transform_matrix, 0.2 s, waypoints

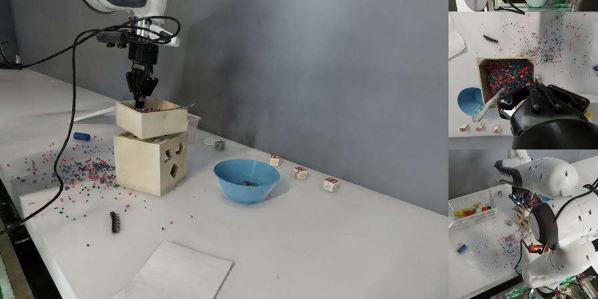R 431 -51 209, -14 1 -99, -1 100 1, 5. Camera 64 -744 360, 68 66 -33, 71 -70 6
matrix: -0.990 -0.008 -0.139 0.431 -0.009 1.000 0.005 -0.051 0.139 0.006 -0.990 0.209; gripper: 0.005

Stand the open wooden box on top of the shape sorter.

matrix: -0.991 -0.008 -0.136 0.431 -0.009 1.000 0.005 -0.051 0.136 0.006 -0.991 0.195; gripper: 0.000
